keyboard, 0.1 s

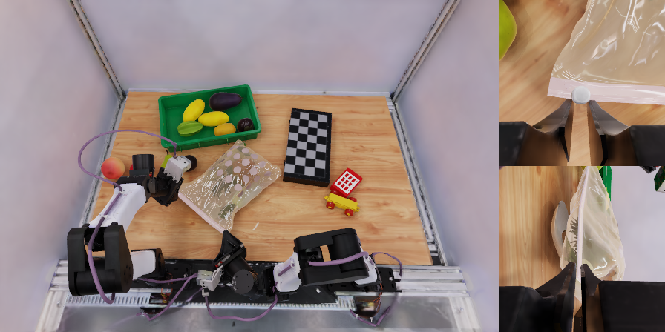R -69 889 281, -66 18 73, -1 -97 24, 4. L -242 908 424, 36 83 43, 78 -1 -63, 14. Camera 959, 0 86 51, 100 -1 0

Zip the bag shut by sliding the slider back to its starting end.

R> x4 L> a2 w2 x14
